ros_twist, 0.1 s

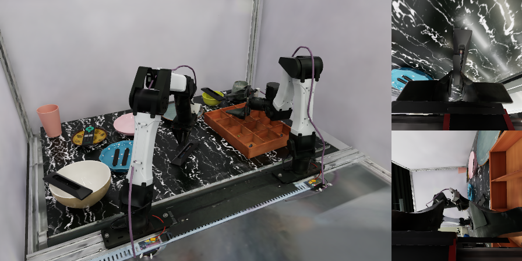R 354 -215 152, 71 71 -1, -2 0 -100, 66. L 300 26 63, 14 -15 -98, -74 -67 -1, 16. Camera -633 421 705, 78 -37 -51, -44 -90 0

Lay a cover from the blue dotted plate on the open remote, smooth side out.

right_twist: {linear: {x: 0.000, y: 0.000, z: 0.000}, angular: {x: 0.00, y: 0.00, z: 0.00}}
right_gripper: {position: 0.067}
left_twist: {linear: {x: 0.004, y: -0.001, z: -0.032}, angular: {x: 0.01, y: -0.01, z: 0.03}}
left_gripper: {position: 0.001}
